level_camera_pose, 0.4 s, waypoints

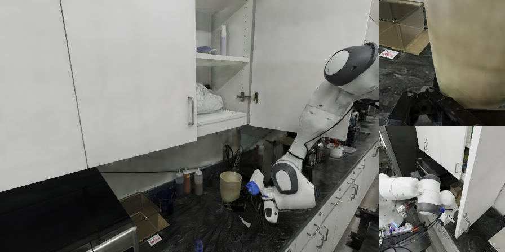R 162 524 735, -79 37 48, 51 -3 86, 75. Camera 685, -1 23 97, 100 2 0
R541631434421537548551497586075

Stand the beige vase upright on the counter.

R536644425419538545549499587035
